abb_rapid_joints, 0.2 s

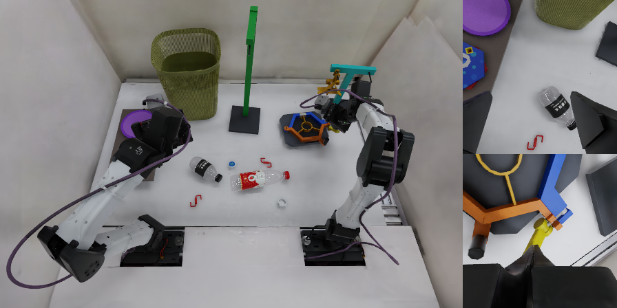R joints -12 107 81 -39 -18 -70, 429 -375 86, 44 22 -87, 81 -51 28, 0. L joints -33 58 65 -48 -37 -36, 271 236 263, 83 18 -53, 29 -95 12, 90. Camera -190 44 943, 50 -1 -87, -1 -100 0
T_ROB_R: MoveAbsJ [-12.5,106.9,81.2,-39.3,-18.4,-69.8], vmax, fine, tool0;
T_ROB_R: g_MoveTo 0.0;
T_ROB_L: MoveAbsJ [-32.9,57.6,64.8,-47.6,-37.3,-35.5], vmax, fine, tool0;
T_ROB_L: g_MoveTo 89.8;

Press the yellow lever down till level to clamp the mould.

T_ROB_R: MoveAbsJ [-14.2,103.1,75.3,-35.7,-20.1,-72.1], vmax, fine, tool0;
